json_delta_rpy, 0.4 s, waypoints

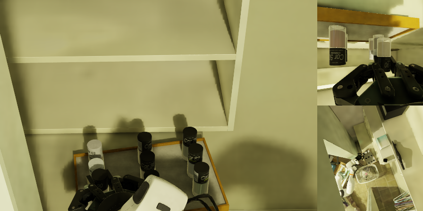R 652 -239 886, 89 -32 -33, 34 94 0, 26. Camera 169 65 1504, 57 -52 -63, -68 -74 -1

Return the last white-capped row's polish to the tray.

{"arm": {"position": {"x": 0.4, "y": 0.3, "z": -16.6}, "rotation": {"roll": 0.0, "pitch": 0.0, "yaw": 0.1}, "grip": 0.01}}
